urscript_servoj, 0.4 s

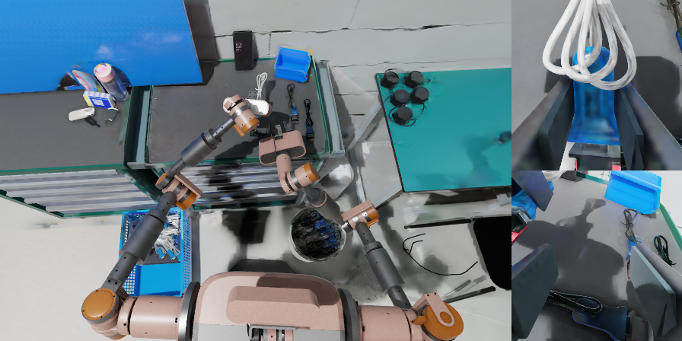R joints 157 -103 -128 -89 -6 96 21, 607 -22 972, 90 8 -43, 19 -95 23, 46. L joints -157 -103 136 -70 -25 96 -46, 680 58 964, 50 -19 -84, -16 -98 13, 24. Camera 73 31 1863, 38 2 -93, 4 -100 0
servoj([2.7338, -1.7956, -2.2366, -1.5454, -0.0971, 1.6694, 0.3752]) # right
rq_move(104) # right
servoj([-2.7468, -1.8033, 2.3659, -1.2141, -0.4361, 1.6727, -0.8056]) # left
rq_move(175) # left

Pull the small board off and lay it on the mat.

servoj([2.7288, -1.8080, -2.2756, -1.5409, -0.1248, 1.6413, 0.3896]) # right
rq_move(105) # right
servoj([-2.7610, -1.8093, 2.4203, -1.2022, -0.4288, 1.6620, -0.9443]) # left
rq_move(255) # left
